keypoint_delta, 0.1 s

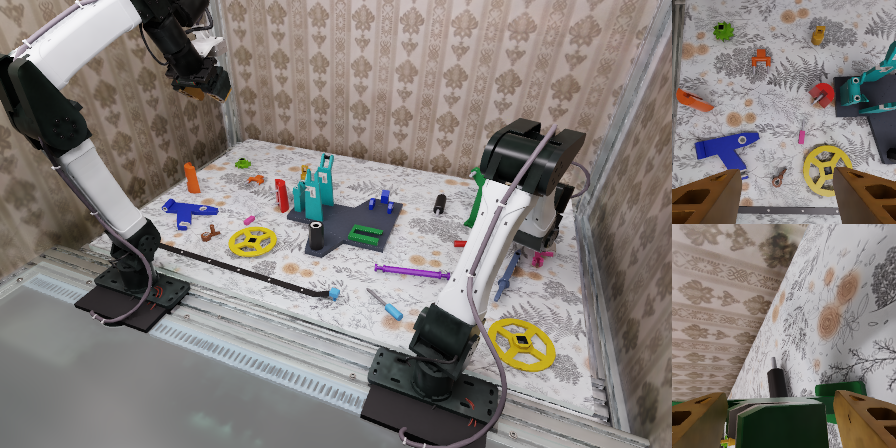R 402 515 799, -1 31 95, 31 91 -29, 59. L -270 267 856, 20 84 50, 93 -1 -36, 51. Camera 598, 0 58 82, 100 0 0

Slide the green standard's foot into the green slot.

R500500500502503499499495502 L500500500495501501504500498
